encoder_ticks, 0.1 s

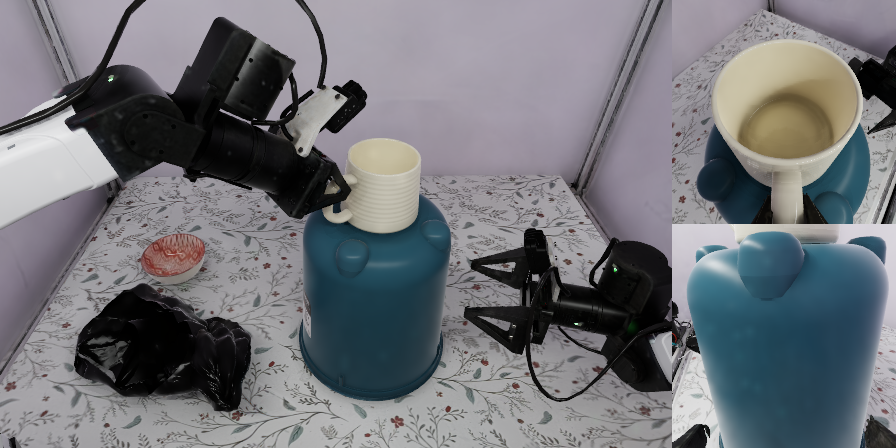R joints 15 80 17 58 -58 -2, 254 -181 176, 30 95 -4, 95 -30 -2, 94. L joints -55 97 109 -51 -1 -1, 266 14 339, 46 -63 -62, -81 -58 -1, 16. Camera -172 4 651, 77 2 -64, 1 -100 -1
2222,2956,2244,2713,1389,2028,94,1424,3157,3289,1471,2042,2040,16

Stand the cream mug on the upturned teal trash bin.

2222,2956,2244,2713,1389,2028,94,1435,3138,3232,1523,2061,2052,0
